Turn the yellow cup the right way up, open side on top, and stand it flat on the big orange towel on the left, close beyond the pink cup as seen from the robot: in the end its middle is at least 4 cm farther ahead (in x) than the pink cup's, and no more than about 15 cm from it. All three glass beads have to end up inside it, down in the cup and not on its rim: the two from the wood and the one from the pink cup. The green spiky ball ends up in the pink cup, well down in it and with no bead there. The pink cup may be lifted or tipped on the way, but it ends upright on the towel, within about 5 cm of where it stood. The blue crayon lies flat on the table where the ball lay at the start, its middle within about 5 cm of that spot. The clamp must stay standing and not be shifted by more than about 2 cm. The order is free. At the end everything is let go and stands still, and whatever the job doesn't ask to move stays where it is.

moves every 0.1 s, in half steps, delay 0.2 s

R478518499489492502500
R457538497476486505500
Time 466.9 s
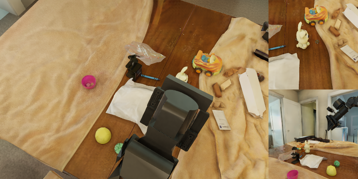C562 R523624293539565565585502447074

R438556496467480507500
R437564497462478507500
R462550501470484503500
R463552499470484503500
R455556496468482503500
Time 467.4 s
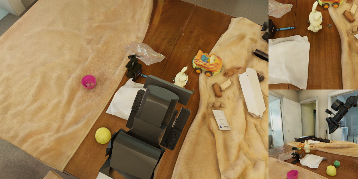C562 R512630292529576559590500456074

R462548497472484501500
R460552497469482501500
R455558493465480503500
R442568494459476504500
R438570496458476506500
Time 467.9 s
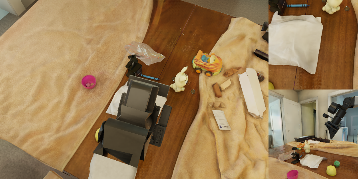C562 R504637292521584550594497466074

R460550497469484501500
R461548495470484503500
R456550495468482503500
R439562494461478505500
R435570493458476506500
